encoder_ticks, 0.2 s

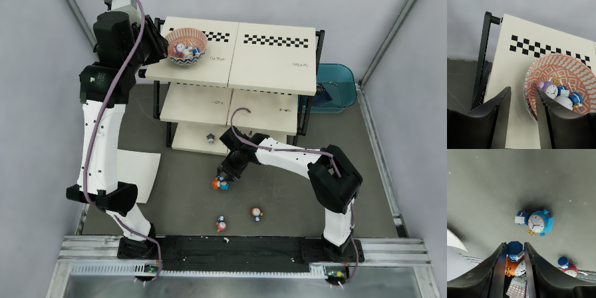R joints 49 109 77 -36 -6 84, 244 57 70, 14 35 -93, -54 -76 -37, 21. L joints -13 98 137 -52 -4 -19, 434 212 493, 96 -13 -24, -5 -95 30, 29. Camera -145 21 958, 49 3 -87, 2 -100 -3
2602,3291,2929,1636,1975,3005,21,1904,3159,3603,1455,1997,1830,29

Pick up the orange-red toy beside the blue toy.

2619,3314,2979,1744,1876,3223,0,1865,3011,3459,1507,1954,1843,30
